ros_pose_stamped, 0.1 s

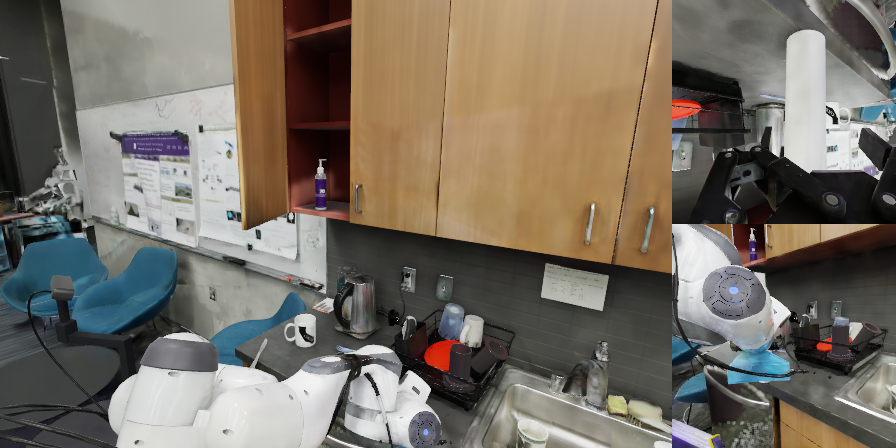R 258 -304 126, 80 38 -47, -43 90 0, 89. Camera -590 -442 794, 93 29 -22, 29 -96 0
pose: {position: {x: 0.2582, y: -0.3038, z: 0.1261}, orientation: {x: -0.187, y: 0.835, z: 0.115, w: 0.504}}
gripper: {position: 0.0886}

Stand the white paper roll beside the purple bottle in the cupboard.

pose: {position: {x: 0.2948, y: -0.2883, z: 0.1046}, orientation: {x: -0.184, y: 0.838, z: 0.109, w: 0.502}}
